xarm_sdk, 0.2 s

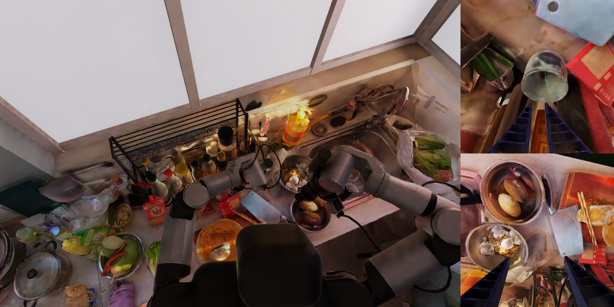R 321 -231 289, 0 0 -100, -50 86 0, 69. L 465 33 98, 20 20 -96, -92 38 -11, 18. Camera 40 55 1202, 46 -1 -89, -5 -100 -2
right.set_servo_cartesian([321.4, -231.0, 289.1, 179.8, 0.1, -149.8])
right.set_gripper_position(566)
left.set_servo_cartesian([464.9, 32.8, 98.2, -173.6, 14.9, -110.8])
left.set_gripper_position(148)

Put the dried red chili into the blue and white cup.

right.set_servo_cartesian([321.5, -231.0, 289.1, 179.8, 0.1, -149.9])
right.set_gripper_position(577)
left.set_servo_cartesian([466.1, 34.2, 100.1, -173.3, 15.1, -110.6])
left.set_gripper_position(150)
